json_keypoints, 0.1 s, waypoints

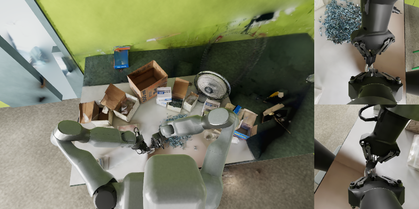R 288 36 78, -20 35 -91, 87 50 0, 2. L 270 45 72, -5 -48 -88, -93 -29 21, 1. Camera 42 9 1288, 45 -2 -89, -1 -100 1
{"right": {"points": [311.9, -6.2, 187.4, 278.3, 30.7, 77.7, 297.4, 41.7, 77.8]}, "left": {"points": [275.8, 102.3, 176.8, 260.0, 41.6, 74.0, 280.0, 47.7, 69.5]}}

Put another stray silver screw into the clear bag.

{"right": {"points": [312.4, -7.2, 194.9, 273.4, 26.2, 85.0, 304.1, 44.0, 85.2]}, "left": {"points": [276.5, 103.1, 176.2, 261.2, 42.3, 73.4, 279.9, 48.0, 69.2]}}
